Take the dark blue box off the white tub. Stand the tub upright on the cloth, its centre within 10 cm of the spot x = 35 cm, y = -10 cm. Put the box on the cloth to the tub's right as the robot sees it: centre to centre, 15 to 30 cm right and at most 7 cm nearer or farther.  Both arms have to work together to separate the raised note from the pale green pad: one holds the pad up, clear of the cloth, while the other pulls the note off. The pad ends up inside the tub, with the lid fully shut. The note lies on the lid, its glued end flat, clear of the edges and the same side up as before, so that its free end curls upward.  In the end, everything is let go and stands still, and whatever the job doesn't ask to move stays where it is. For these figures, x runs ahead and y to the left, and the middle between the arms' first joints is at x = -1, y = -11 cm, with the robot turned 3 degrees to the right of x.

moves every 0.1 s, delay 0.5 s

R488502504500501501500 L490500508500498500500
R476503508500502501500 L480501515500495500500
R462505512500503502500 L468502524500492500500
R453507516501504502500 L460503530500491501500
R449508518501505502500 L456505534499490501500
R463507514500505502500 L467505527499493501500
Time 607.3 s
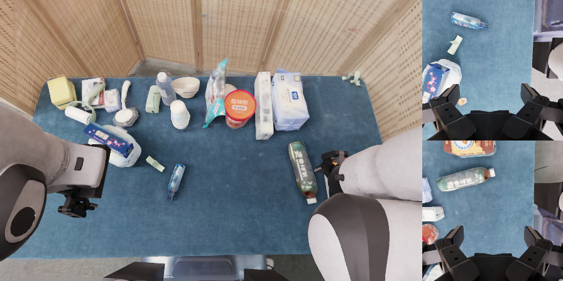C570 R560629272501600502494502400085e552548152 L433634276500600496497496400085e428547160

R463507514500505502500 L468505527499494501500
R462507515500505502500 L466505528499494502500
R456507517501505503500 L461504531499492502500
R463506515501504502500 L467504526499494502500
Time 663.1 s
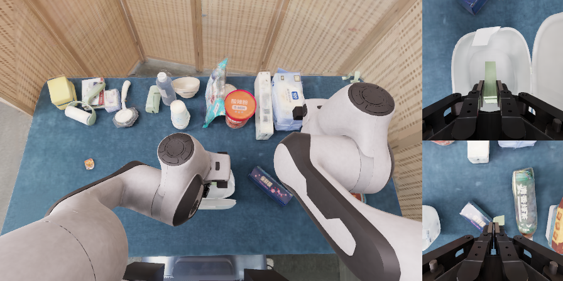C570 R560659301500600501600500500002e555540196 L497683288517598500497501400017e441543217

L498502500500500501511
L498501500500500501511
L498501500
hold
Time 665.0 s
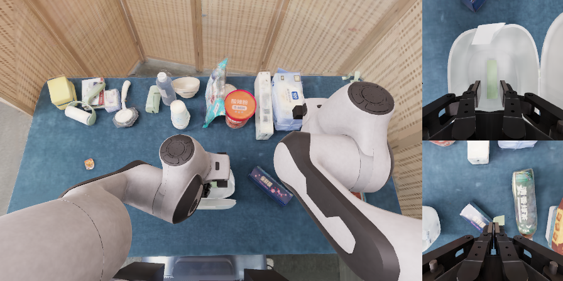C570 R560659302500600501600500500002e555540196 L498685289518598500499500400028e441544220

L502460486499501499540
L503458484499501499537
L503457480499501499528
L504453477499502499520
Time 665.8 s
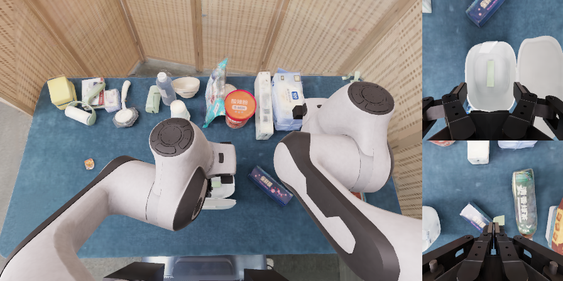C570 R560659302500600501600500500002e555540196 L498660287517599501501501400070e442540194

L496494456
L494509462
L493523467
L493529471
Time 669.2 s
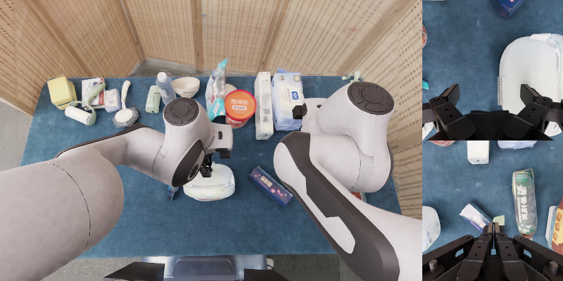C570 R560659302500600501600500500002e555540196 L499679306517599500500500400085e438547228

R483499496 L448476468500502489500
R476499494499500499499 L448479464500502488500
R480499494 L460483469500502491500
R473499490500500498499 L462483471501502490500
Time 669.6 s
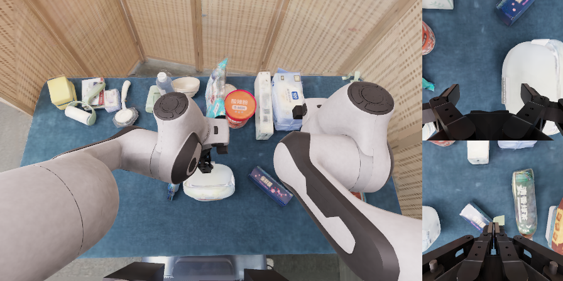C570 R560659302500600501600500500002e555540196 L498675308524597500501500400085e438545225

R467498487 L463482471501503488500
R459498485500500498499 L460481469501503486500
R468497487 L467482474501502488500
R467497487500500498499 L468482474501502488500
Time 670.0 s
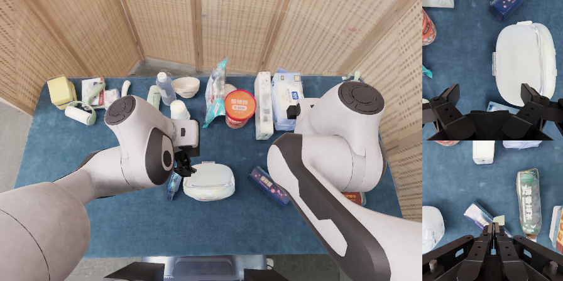C570 R556659301500600500600500500002e554540196 L485671303536593500502499400085e437542214

R466497486500501498499 L471481474502502486500
R461497485500501497499 L468480472502502485500
R468497487 L475482476502501487500
R467497486 L480482479503501489500
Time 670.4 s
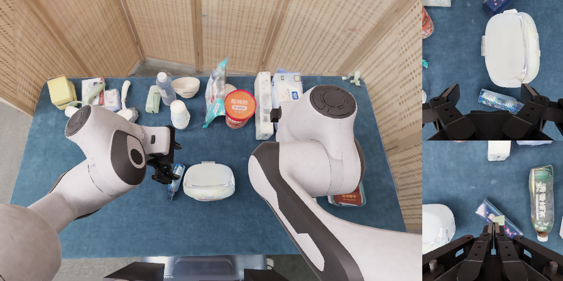C570 R545659299502600500600498500002e553540195 L473669298545589499501498400085e437540207

R466497486499500497499 L487483482503501489500
R462497485498500497499 L489483482503502489500
R469497487498500497499 L493484485503502491500
R467496487498500497499 L497486488503501493500
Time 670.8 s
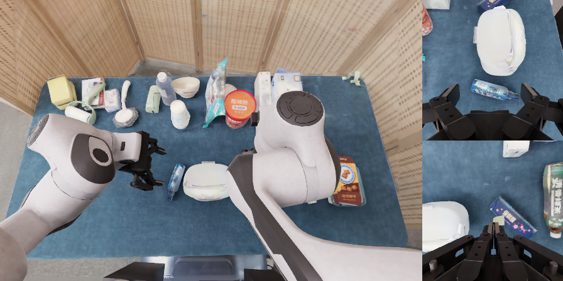C570 R534659297504600501600496500002e551540194 L463666293554584498501497400085e436540202

R466495488498501497499 L502487490503501495500
R460495489498501497499 L505487491503501495500
R467496491498500498499 L506487491503502496500
R467498492497500498499 L506487491503501496500
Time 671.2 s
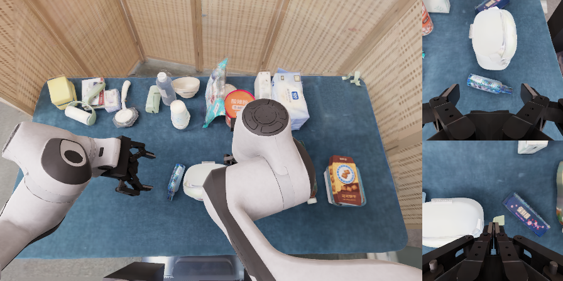C570 R522659293506600502600494500002e549540193 L456665290560580498501497400085e434540200

R469500494497501497499 L504489493503501497500
R470502495497501497499 L502492495503500498500
R472503496497501498499 L501495497
R476503497496500498499 L501498499
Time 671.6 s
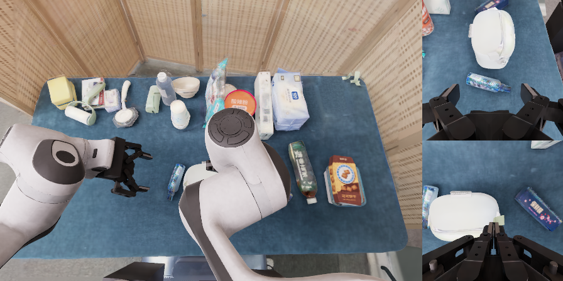C570 R511659290509600502600491500002e548540192 L455665289562578498501497400085e434540200

R485502498496500498499
R489504500497500498499 L501502501
R492506501497501499499 L500502502
R492508501497501499499 L500502502
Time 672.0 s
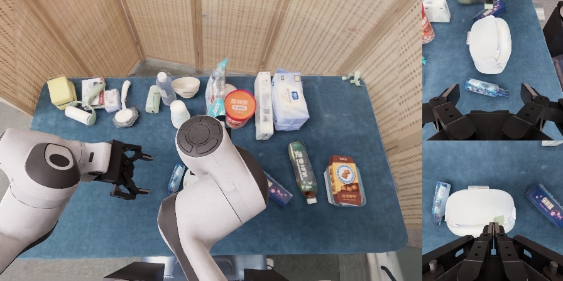C570 R502658287510599503599490500002e546540193 L456662287565576500500500400085e435539196

R492509501 L500502502
R491509502 L500502502
R491509502 L500502502
R491508503 L500502502
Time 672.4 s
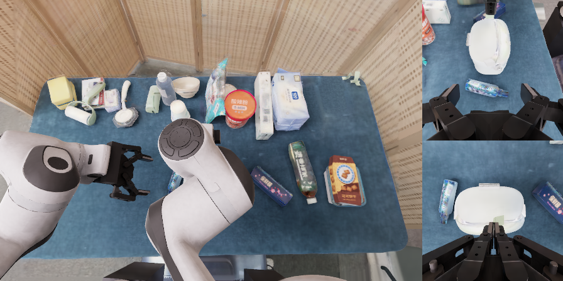C570 R497659286511599502599489500002e545540195 L457661287564576500500501400085e436540194

R493506503 L500502502
R494504504 L500501502
R495502504 L500500503
R495501504 L500500503
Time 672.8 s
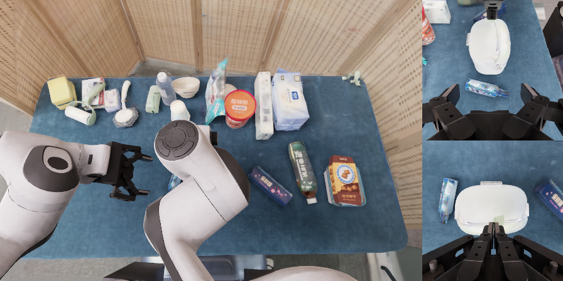C570 R496661285512599501599488499002e545540197 L456661287564576500500501400085e436540194

R495501504 L500499503
R495501504 L499500502
R496502504
R497502503
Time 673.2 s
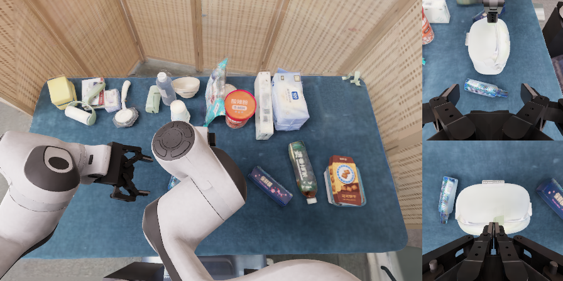C570 R495663285513599500599487499002e544541199 L457662287565576500500500400085e436540195

R499502502
R500501501
hold
hold
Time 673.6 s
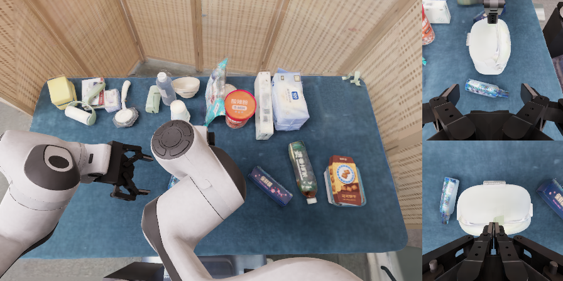C570 R494663285512599500599488499002e544541199 L457661287565576500500500400085e436540195

hold
hold
hold
hold
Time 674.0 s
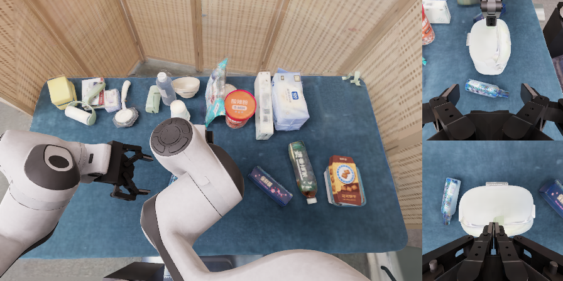C570 R493663286512599500599488499002e544541201 L457661287565576500500500400085e436540196

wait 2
R501506499
R502514499
R502518499
R501521498
R501520498
R501518499
R501513499
R501509499
R501505499
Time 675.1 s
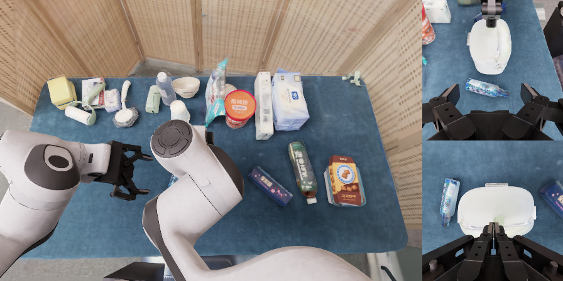C570 R494665286512599500599488499002e544541202 L456662287565576500500500400085e436540196

R501504499
R501503499500500500534
R501502499500500500534
R501502500500500500530
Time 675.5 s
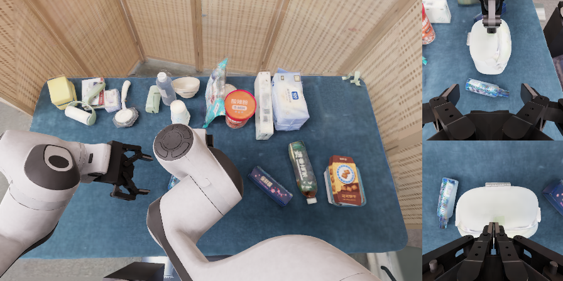C570 R494669286513599500599487500002e543542205 L456662287565576500500500400085e436540196

R500501500500500500521
R500500500500500500511
hold
hold
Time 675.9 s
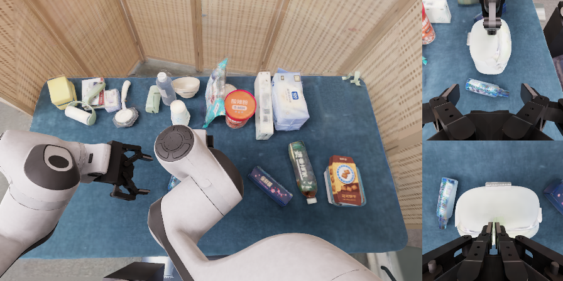C570 R494670286512599500599488499010e543542205 L456662287565576500500500400085e436540196

hold
hold
hold
hold
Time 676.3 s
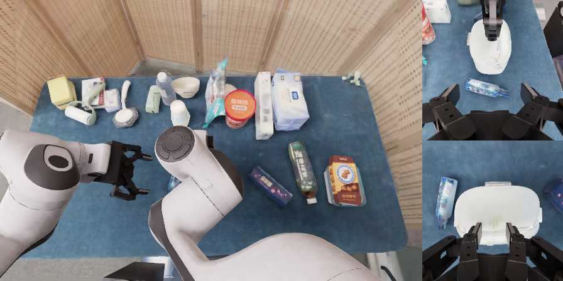C570 R494671286512599500599488500035e543542205 L456662287565576500500500400085e436540196

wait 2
R498488500500500500540
R497476500500500500540
R498455500500500500540
R500437498499500500537
R518433495498500500528
R535437492498499500519
R542452491498498500509
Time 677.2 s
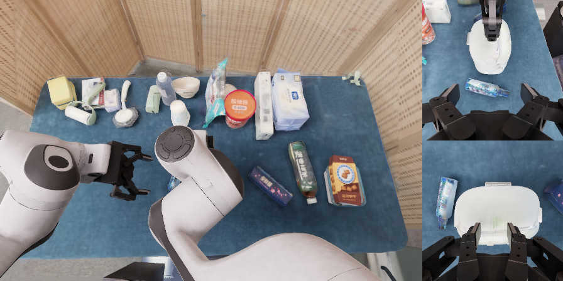C570 R494670286512599500599488499043e543542205 L456662287565576500500500400085e436539196

R541465490497498501500
R528481488497498501500
R515491486497498501500
R506496486496497501500
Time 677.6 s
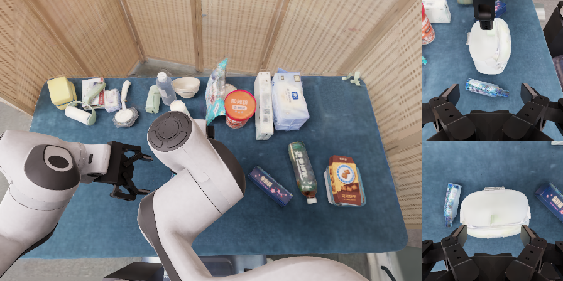C570 R495657288513599502599487497080e545541198 L456662287565576500500500400085e436539196

R501498487496497501500
R500497488496497501500
R500497489497497501500
R500496491497498501500
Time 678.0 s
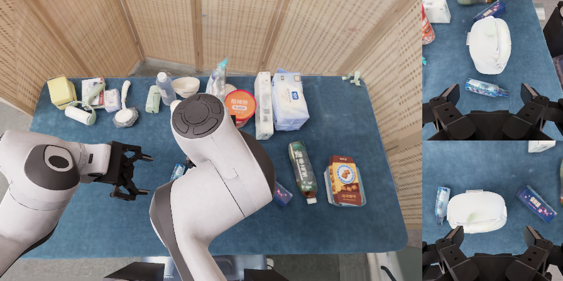C570 R505646289513599503599487496085e548540189 L456662287565576500500500400085e436539196

R501496493
R501497496
R500499498
hold
